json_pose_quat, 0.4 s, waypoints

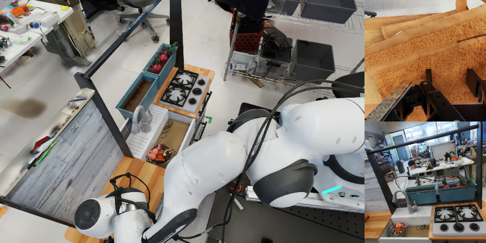R 611 426 141, -1 -1 -100, 2 100 -1, 50. Camera 364 426 1021, 22 -52 -83, -92 -39 0
{"arm": {"position": [0.611, 0.426, 0.141], "rotation": [0.006, -0.008, -1.000, 0.005], "gripper": 0.050}}

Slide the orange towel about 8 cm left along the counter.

{"arm": {"position": [0.610, 0.422, 0.156], "rotation": [0.006, -0.008, -1.000, 0.003]}}
